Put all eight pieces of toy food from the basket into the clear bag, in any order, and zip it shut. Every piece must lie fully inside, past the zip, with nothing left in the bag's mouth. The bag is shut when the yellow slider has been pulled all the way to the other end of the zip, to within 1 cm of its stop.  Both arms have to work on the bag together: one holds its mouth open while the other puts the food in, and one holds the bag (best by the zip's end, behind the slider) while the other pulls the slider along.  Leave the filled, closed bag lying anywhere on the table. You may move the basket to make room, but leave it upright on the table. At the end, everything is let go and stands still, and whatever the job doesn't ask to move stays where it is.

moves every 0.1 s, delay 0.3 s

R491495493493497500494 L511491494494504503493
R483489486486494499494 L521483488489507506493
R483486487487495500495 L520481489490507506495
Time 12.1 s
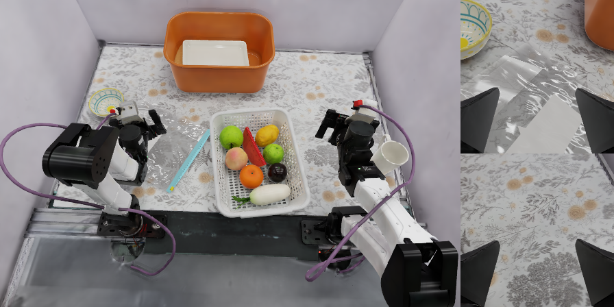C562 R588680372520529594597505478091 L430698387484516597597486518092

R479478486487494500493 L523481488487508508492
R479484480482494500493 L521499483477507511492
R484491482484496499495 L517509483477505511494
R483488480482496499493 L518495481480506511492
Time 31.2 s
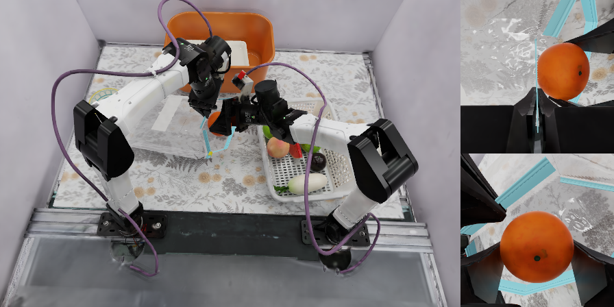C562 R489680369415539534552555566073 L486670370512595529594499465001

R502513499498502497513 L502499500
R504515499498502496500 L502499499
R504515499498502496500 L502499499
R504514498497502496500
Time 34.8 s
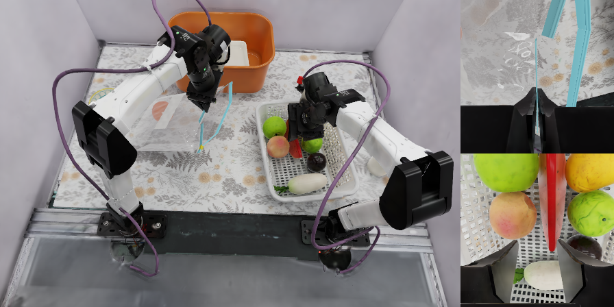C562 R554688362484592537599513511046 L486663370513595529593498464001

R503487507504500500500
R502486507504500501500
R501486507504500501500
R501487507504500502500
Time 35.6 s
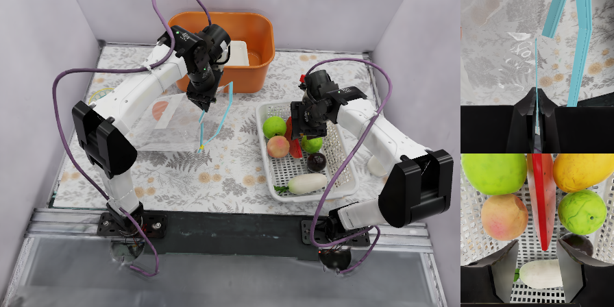C562 R557687363488592537599509509046 L486663370513595529593498464001

R498497499
R498498499
R499498500
hold
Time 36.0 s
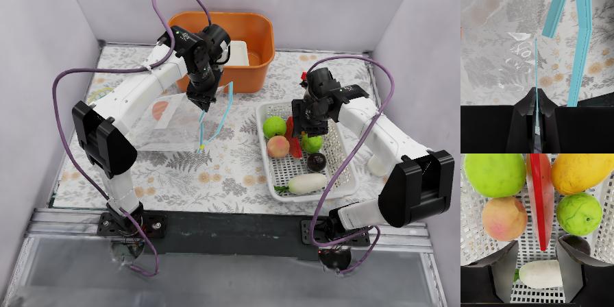C562 R557686364488592538599509509046 L486663370513595529593498464001

hold
hold
hold
R500514505501497496500
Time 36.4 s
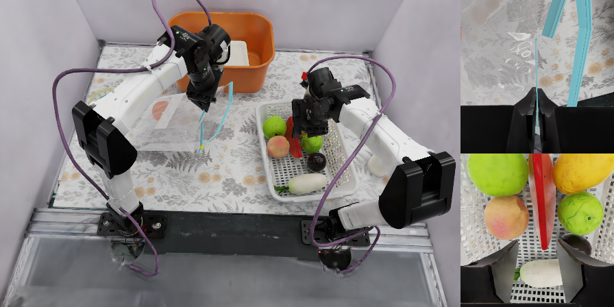C562 R557685363487591538599510509046 L486663370513595529593498464001

R499529510501494493500
R500535512502493492500
R501546513500495492500
R499547513500496492500
R497544515501497494500
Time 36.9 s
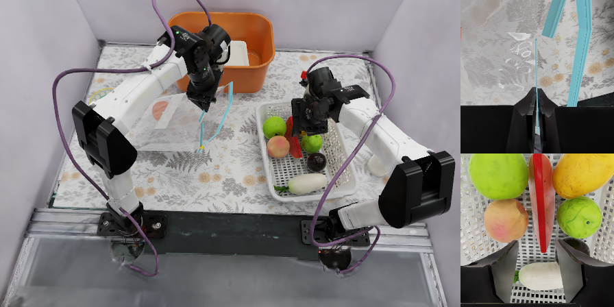C562 R557686365487591540599509512046 L486663370513595529593498464001

R496543516501498496500
R498533511501498497500
R499523506
R500514502
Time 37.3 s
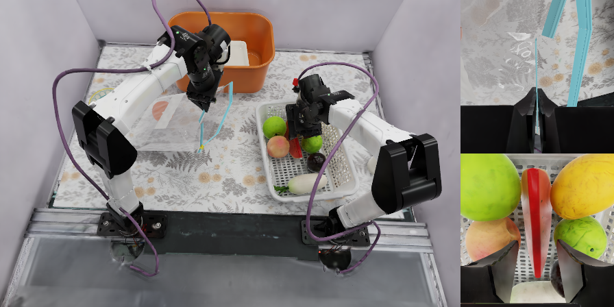C562 R557697369490592538599504515046 L486663370513595529593498464001

R501512499
R502513497499500497460
R502513496499500497460
R502512495498500497467
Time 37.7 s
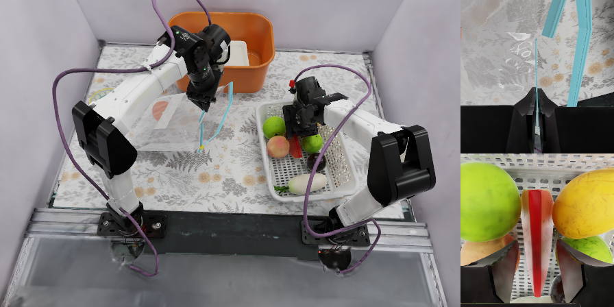C562 R556701372490591540599504516046 L486663370513595529593498464001

R501510495498500498483
R502510495498500498483
R502510495498500499483
R502490494
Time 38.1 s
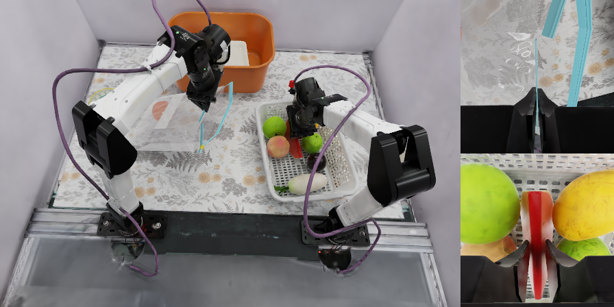C562 R556702372491591541599503516018 L486663370513595529593498464001

R503470492
R502453490497501500490
R501437491
R496441495500504508490
R493455492498506514490
